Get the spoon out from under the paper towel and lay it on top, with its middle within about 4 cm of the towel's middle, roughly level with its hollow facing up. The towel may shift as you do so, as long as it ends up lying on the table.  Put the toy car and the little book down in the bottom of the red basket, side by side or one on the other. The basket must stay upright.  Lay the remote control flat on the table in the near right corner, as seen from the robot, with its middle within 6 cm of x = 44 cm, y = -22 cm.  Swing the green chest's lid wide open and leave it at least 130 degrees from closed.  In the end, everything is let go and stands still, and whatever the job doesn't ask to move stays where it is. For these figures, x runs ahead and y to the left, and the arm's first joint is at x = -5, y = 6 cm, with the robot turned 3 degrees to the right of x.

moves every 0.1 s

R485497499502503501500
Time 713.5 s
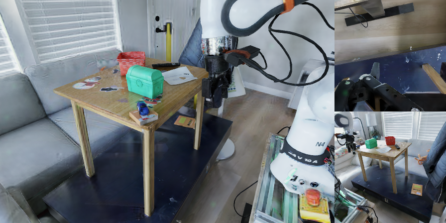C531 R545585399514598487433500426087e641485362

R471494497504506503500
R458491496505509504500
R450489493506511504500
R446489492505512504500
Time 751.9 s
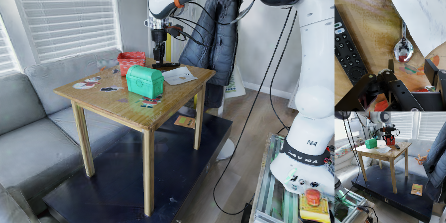C531 R491581492501600500480500402048e582497416

R500502500
hold
hold
R500498498
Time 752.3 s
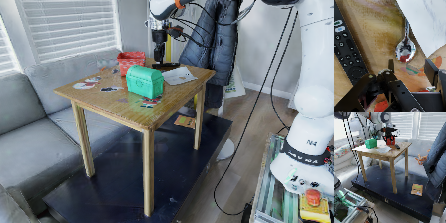C531 R491582492500600500481500402048e583497416

R500497498
R500498498
R501498498
R501499498
hold
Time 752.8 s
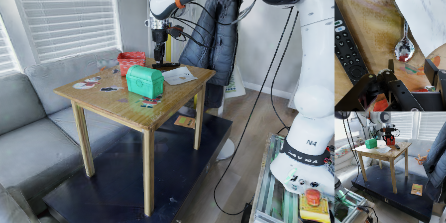C531 R491581492500600500482500402048e583496416

hold
hold
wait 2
R498509502
R496517504
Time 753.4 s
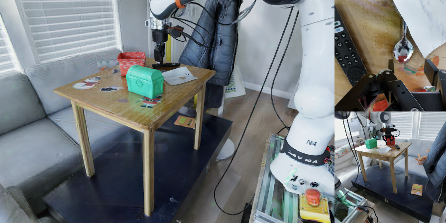C531 R491582491500600499481499402048e583496416

R493523505
R491525507
R491524507
R492518507
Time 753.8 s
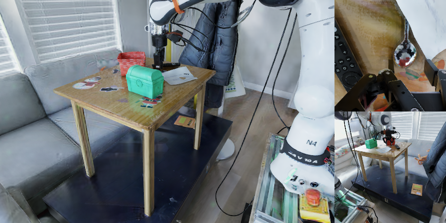C531 R491588492500600499481499402048e582498417

R497511505
R500506504
R503504503
R505503502
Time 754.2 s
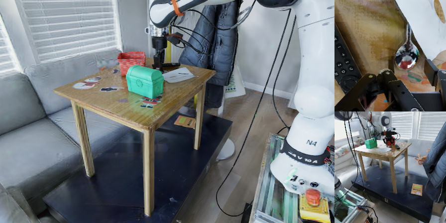C531 R491590492500600498481498402048e582498418

R508502501
R509501501
R508501501
R505501500
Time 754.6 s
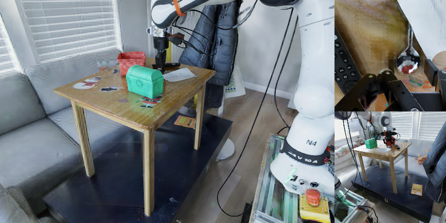C531 R493590492500600499481499402048e583497417

R503501500
hold
hold
hold
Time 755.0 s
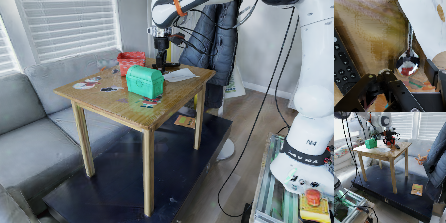C531 R493590492500600499481499402048e583497417

hold
hold
hold
hold
hold
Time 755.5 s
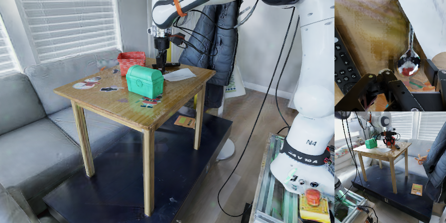C531 R494590492500600499481499402048e583497417

R499500501500500500491
R499500502500500500491
R499500502500500500494
R500502502
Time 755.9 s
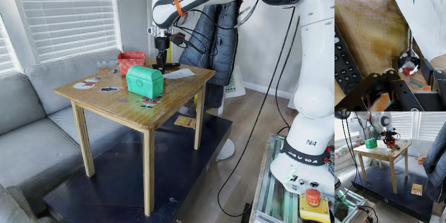C531 R494590492499600500481499402039e584497416

R499502501
R499501500
R498501500
R498501500
R498501500
R498501500
R498501500
R498501500
R498501500
R498501500
R499501501
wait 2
R499496501
R499491501
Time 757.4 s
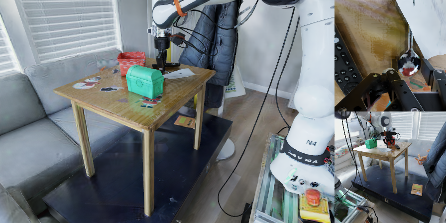C531 R494590492500600500481500402039e583497416

R495488502500500500509
R491485502500500500509
R487489502500500499506
R485493502
